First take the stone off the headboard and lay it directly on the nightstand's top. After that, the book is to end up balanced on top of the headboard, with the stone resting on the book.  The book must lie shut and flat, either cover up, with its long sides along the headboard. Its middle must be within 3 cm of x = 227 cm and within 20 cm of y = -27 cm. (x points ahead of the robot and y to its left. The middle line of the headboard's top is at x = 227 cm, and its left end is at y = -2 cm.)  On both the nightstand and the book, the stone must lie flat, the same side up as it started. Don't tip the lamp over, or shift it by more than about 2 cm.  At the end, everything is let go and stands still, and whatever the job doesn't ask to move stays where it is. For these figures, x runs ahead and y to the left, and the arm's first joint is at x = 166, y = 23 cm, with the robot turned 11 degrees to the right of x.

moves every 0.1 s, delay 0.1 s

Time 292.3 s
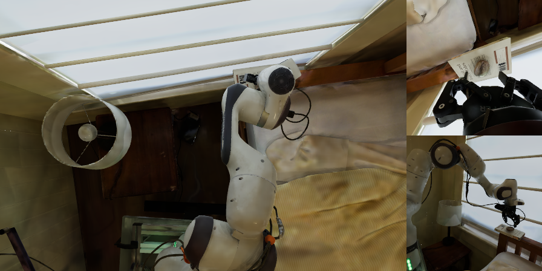C588 R554792307504598520402500520087e515690186

R484458441
R484466442
R485473445
R489485460
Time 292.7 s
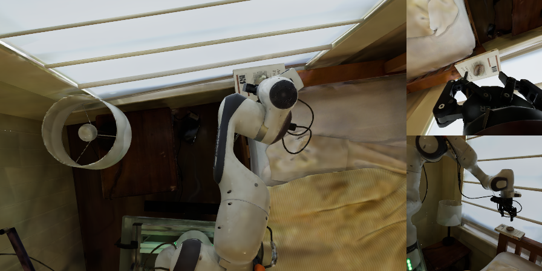C588 R551781296504598520402500520087e509684176

R493494474
R496501485
R498504491
R499504494
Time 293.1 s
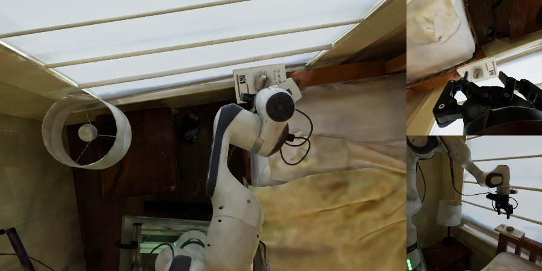C588 R549778289504598519402501520087e504681169

R500502496
R500500497
hold
hold
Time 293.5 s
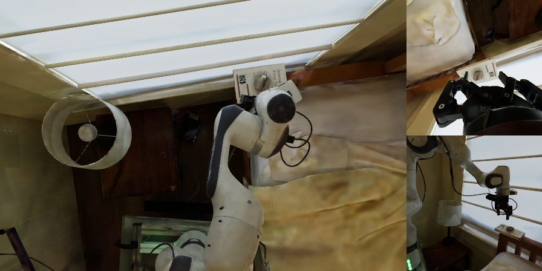C588 R549779287503598519402500520087e504680169

hold
hold
hold
hold
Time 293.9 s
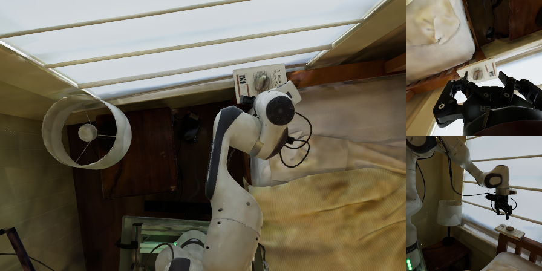C588 R549778287504598520402500520087e504680168

hold
hold
hold
hold
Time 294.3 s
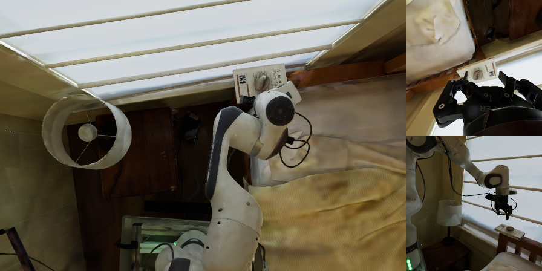C588 R549778287504598520402500520087e504680168

hold
hold
hold
hold
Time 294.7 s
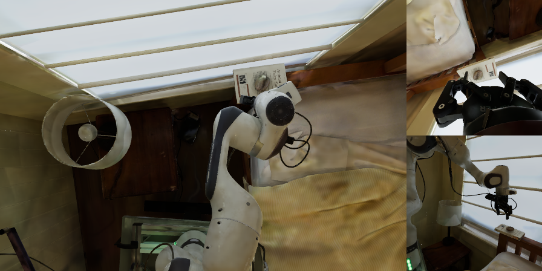C588 R549778287504598520402500520087e504680168

hold
hold
hold
hold
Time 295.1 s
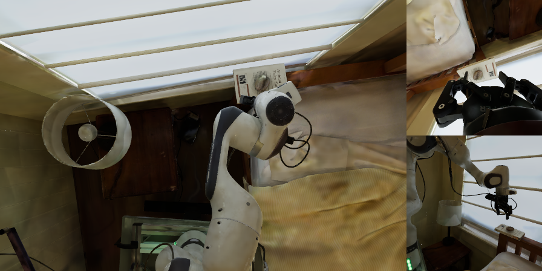C588 R549778287504598520402500520087e504680168

done
